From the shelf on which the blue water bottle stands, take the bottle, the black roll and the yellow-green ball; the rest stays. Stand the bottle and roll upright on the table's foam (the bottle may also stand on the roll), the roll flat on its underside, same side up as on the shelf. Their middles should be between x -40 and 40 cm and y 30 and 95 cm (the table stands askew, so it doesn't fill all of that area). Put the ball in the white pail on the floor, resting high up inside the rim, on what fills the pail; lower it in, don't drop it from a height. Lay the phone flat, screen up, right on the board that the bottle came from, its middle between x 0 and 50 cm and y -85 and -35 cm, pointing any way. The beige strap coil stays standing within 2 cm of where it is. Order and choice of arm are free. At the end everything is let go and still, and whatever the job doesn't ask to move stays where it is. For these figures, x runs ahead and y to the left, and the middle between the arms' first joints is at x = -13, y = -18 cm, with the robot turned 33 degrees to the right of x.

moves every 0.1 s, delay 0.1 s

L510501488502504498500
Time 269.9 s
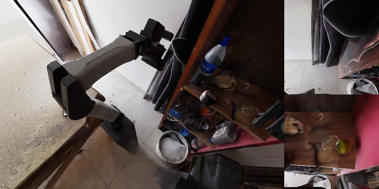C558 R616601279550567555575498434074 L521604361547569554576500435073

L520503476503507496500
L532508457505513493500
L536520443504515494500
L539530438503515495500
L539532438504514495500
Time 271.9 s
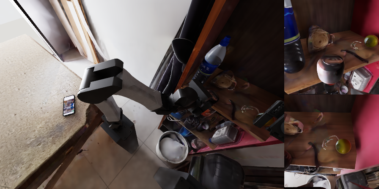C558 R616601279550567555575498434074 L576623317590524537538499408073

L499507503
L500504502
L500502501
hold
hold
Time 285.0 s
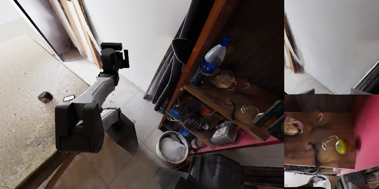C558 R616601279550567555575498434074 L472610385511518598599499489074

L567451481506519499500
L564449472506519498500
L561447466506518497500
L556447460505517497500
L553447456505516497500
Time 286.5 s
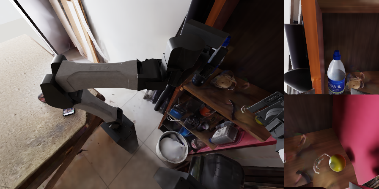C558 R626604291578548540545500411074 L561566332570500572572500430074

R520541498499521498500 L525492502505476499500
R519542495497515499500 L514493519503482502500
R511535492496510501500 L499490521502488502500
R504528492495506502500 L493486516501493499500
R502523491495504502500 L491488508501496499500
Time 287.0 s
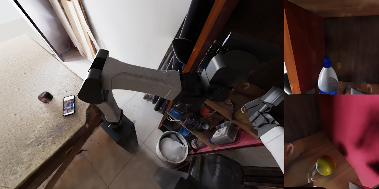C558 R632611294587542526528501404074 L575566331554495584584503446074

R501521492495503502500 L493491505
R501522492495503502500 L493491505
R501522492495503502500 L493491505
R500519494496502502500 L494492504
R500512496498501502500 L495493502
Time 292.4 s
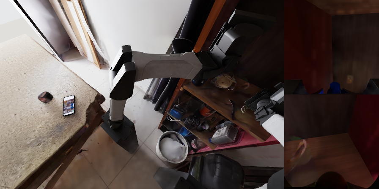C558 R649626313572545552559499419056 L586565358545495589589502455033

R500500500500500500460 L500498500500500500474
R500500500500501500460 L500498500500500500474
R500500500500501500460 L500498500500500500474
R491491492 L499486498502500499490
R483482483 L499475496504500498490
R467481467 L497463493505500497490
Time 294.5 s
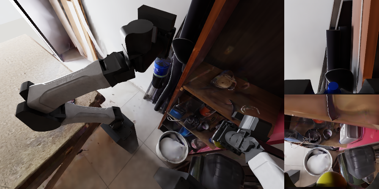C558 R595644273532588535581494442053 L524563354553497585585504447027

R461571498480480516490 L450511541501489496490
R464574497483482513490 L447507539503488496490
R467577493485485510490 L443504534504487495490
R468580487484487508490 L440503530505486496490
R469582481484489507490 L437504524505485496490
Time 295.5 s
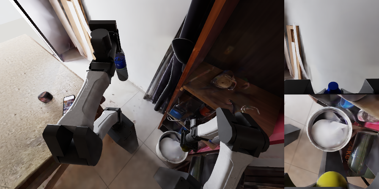C558 R574710273502600502596499474053 L462581384494499600600501506027

R494576493497498502490 L432507510504486500490
R497576491497499501490 L432507509503486500490
R499576492 L434505508503487500490
R501576493499500501490 L434503507504487500490
R503571494501501500490 L433501506504488501490
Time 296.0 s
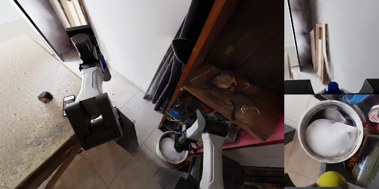C558 R573745274501600501597499475053 L429589387465500594594501535027

R504565494501502500490 L433497506504488502490
R505555493502502500490 L432491506505489502490
R506549494503503500490 L431480508507489504490
R506542494503503500490 L429469509509489506490
R506539494503502500490 L428465509510489508490
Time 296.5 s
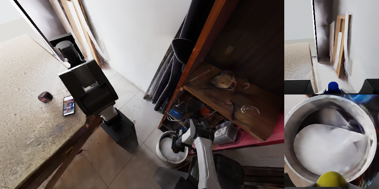C558 R575772275502600506596500472053 L398602387445507583583499555027

R505536494502502500490 L427467508509489508490
R504534494502502500490 L426472508508488507490
R502521492 L425474507507487507490
R499509489 L423473507507486507490
R498501490 L423472505507485508490
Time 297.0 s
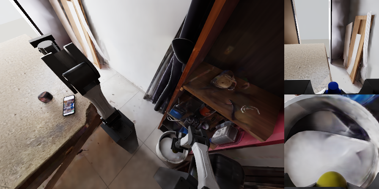C558 R578786276504599512595500469053 L370604388432505574574500568027

R498500493 L422472504507485509490
R498500493 L436482505507489508490
R498500492 L449491508506492508490
R498500492 L467497509506496507490
R498500492 L478498510505498507490
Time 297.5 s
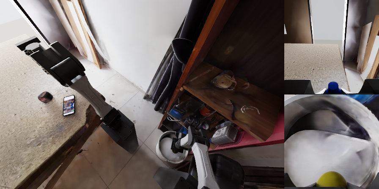C558 R578786276504599512595500469053 L342612389421504561561500579027

R498500492 L487492507506499507490
R498500493 L490497505504499506490
R499500495 L492497504503499505490
R500500498 L493497503502499503490
L494497502
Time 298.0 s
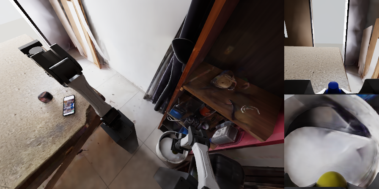C558 R577786274503599511595500469053 L339614391421498561561500579027

L494497502
L494497502
L494497502
L495497502
L496497501
L498497500
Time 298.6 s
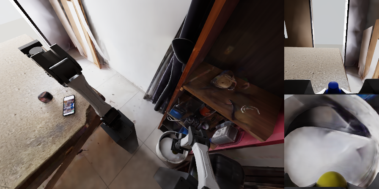C558 R578786274503599511595500469053 L338614392421497561561500579027

L498497499
L499497499
L499497500
L499498500
L500497500
L500498500
L500498500
L500498500
L500498500
L500498500
L500498500
L500498500
L500498500
L500498500
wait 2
R500500500500500500523 L500498500500501501540
R500500500500500500523 L500498500500501501540
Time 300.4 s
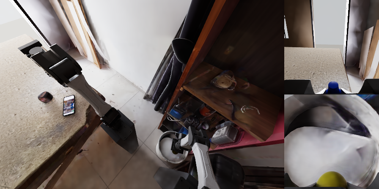C558 R578786274503599511595500469053 L338614392420497560560500580028

R500500500500500500522 L500498500500501500540
L502506500500501498522
L503507500
L503507500
L503507500
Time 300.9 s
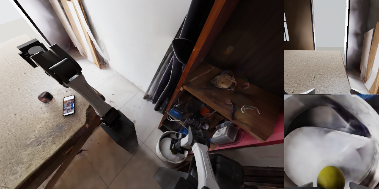C558 R578786274503599511595500469075 L337611392420494560560501580072

L503507500
R497484499498499500500 L508495495
R494468497496498501500 L514482491
R494449504496496501500 L530478479
R497438520498496500500 L544470469
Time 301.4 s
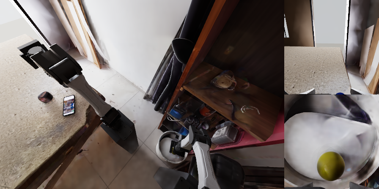C558 R575781265500600502595500469075 L339613390420499560560500580072

R500427534502495499500 L541476456499504502500
R501422537504495499500 L532486449494507501500
R500417532504496499500 L504500441485515500500
R498416523503496499500 L483511440477523499500
R496414517503496499500 L479515450473530500500
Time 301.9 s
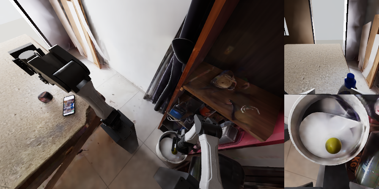C558 R573751268499600497596500473075 L347610368423509563564504577072

R497413517504496499500 L483505466474535505500
R499413519506497498500 L496506489475539508500
R501413521508498498500 L507516502474541508500
R503413519509499497500 L516524511474540508500
R504413518510500497500 L517526513474538510500
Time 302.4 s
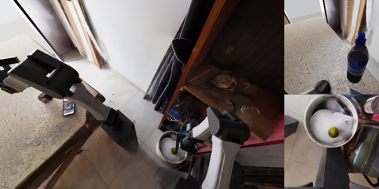C558 R572715267499600495597500475075 L345621350453544577588514546072

R507413517512501496500 L515526513475537511500
R509414515513502496500 L513526514474536512500
R511414513515503495500 L512529516474536512500
R514415511516505495500 L511532513473535511500
R515415508517505494500 L510536509472534510500
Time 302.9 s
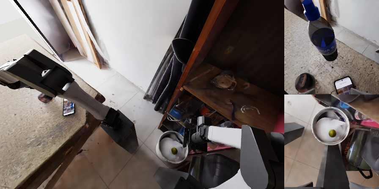C558 R573679269501600505596500473075 L357635352491570570599516498072

R515416506517505494500 L509538506471533509500
R516415505518505493500 L510539504471533508500
R518412509520505492500 L511540503470532506500
R520408512524505490500 L510545502472530506500
R520406509525504489500 L508550501474528505500
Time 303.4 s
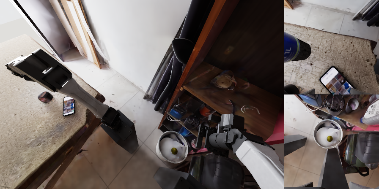C558 R578646265508597521594500465075 L366650354515590540589506454072

R519407503525504489500 L504549499481520504500
R518407499525503489500 L499545498488513504500
R517409497525503489500 L497527497493507504500
R515411496524502489500 L501517496495505502500
R511425496521501490500 L504512496496504500500
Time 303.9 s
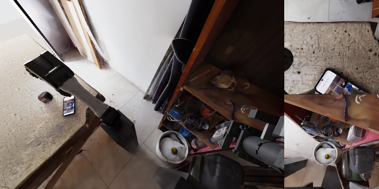C558 R585614264521587544590500457075 L367664355517596521578500438072

R507439497517500491500 L505511498497503499500
R502462499511498494500 L505511498497503499500
R500477500507498497500 L505511499497503499500
R498486501504498498500 L505511499497502499500
R498487501504499498500 L505508500
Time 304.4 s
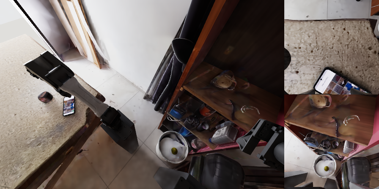C558 R588596262528577558589501455075 L367665353517597519577499437072

R499487502504499497500 L503504501
R499487502504499497500
R499490501504499498500
R499493500503499498500
R499495500
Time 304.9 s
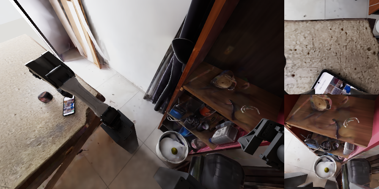C558 R588593262529575560590501456075 L368667354518597517577497436072

R500497501
hold
hold
hold
L502509507
L504517512
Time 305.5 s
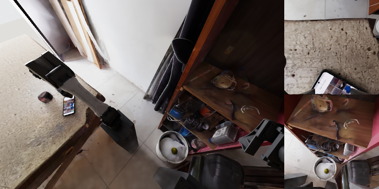C558 R588592262529574561590501456075 L368667354517597517577498436072

L508522514
L511520510499499497500
L508517504499498497500
L504514500
L503513498
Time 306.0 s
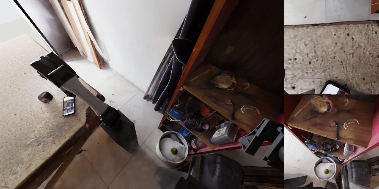C558 R588592262529574561590501456075 L369674359517597517575499434072

L504511498
L504511498
L504510498
L504511498
L504511498
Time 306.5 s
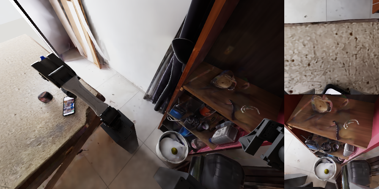C558 R588592262529574561590501456075 L369677359517597517575499434072

L504509498
L504506498
L504503498
L503502498
L503502498
L503502498
L503501499
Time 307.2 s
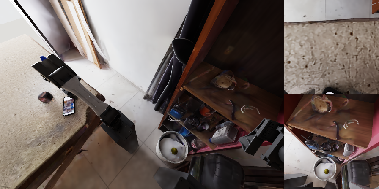C558 R588592262529574561590501456075 L369680358517597517576498435072

hold
hold
L500503500
L500506500
L501506500
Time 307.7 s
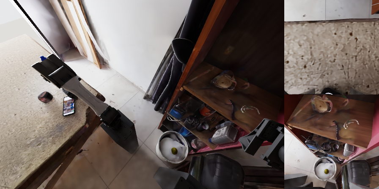C558 R588592262529574561590501456075 L370680358518597517576497436072

L502504500
L502503500
L502503500
L502503500
L502503500
L502503499
L502503499
L501497499
L500492498
L495492496
L489492494
L484493492
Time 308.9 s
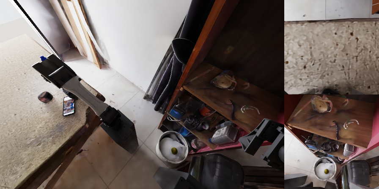C558 R588592262529574561590501456075 L369681358518597517576497436072

L477493491
L476494483501499502500
L478494475501498502500
L479494468500497502500
L480495461500496502500
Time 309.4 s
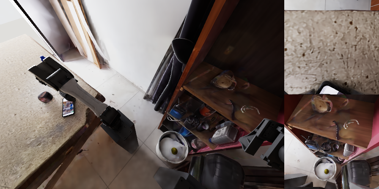C558 R588592262529574561590501456075 L366681352520596518578496438073

L482495458499495502500
L485494456499495501500
L484494449496493502500
L482494442494492503500
L482494438493491504500
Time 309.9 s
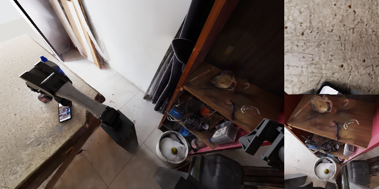C558 R588592262529574561590501456075 L362681344521595525581497442073

L483495437492491504500
L484495437491491503500
L485494437491492503500
L487495436490492503500
L489495438491493502500
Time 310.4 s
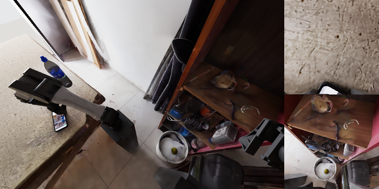C558 R588592262529574561590501456075 L357681327517594529588498452074

L491495439491493502500
L492495437491492502500
L494494439492492502500
L496495440491492501500
L498495439491492501500
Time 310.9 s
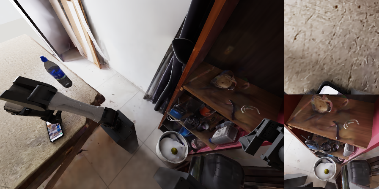C558 R588592262529574561590501456075 L355681312514594530592499461074

L498495438491492500500
L500495439492493500500
L499495440492493500500
L500495443493494500500
L501495447494494501500
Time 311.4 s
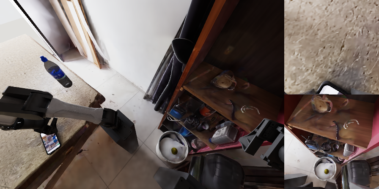C558 R588592262529574561590501456075 L354681294510595529596498472074

L500496451494495501500
L500496455494496501500
L498496468495498501500
L497496478495500501500
L496486492496501502500
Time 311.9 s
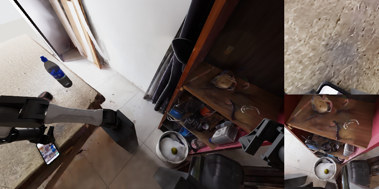C558 R588592262529574561590501456075 L356681280508596528598498481074

L495477500496501504500
L496459499495500510500
L498440496495498515500
L502438489496497521500
L503444482496496527500
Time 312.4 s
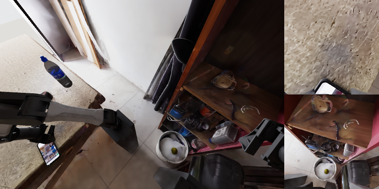C558 R588592262529574561590501456075 L358675280501596526598503482074

L514460479498496526500
L523473476499496522500
L524478478500497522500
L521476481500498523500
L519476483500499524500
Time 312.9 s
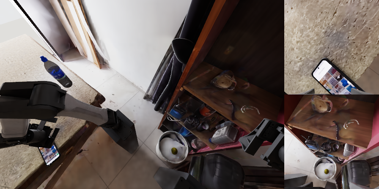C558 R588592262529574561590501456075 L365665271467592521593536489074

L518479483499500525500
L519486485499500525500
L521492488499500524500
L521497490500500523500
L520498491500501521500
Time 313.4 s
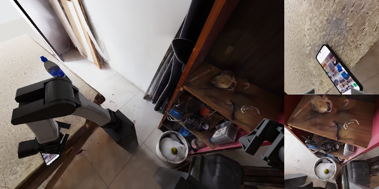C558 R588592262529574561590501456075 L374664263436575516575565493074

L513497495501502515500
L511502498501503511500
L509503499501502511500
L510503497500501511500
L510504498501501508500
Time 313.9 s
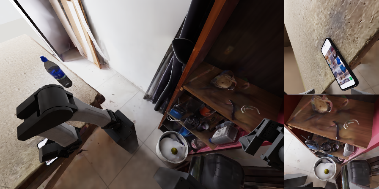C558 R588592262529574561590501456075 L379664260420559513559581494074

L507503499501502506500
L504500498500502506500
L504499497499501507500
L505500496499501507500
L506502496500501506500
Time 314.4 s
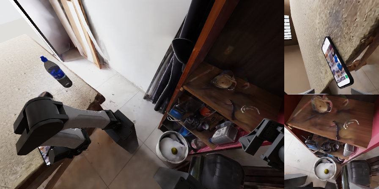C558 R588592262529574561590501456075 L382666259415551513551586495074

L503500498500501504500
L500497499500501503500
L498495499499501503500
L497495497
L498496497
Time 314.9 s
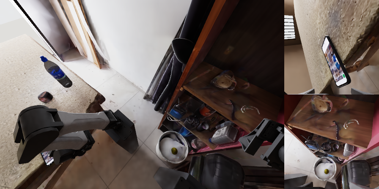C558 R588592262529574561590501456075 L384667259413548514548588495074

L498496497
L498496497
L498496497
L498496497
L498496498
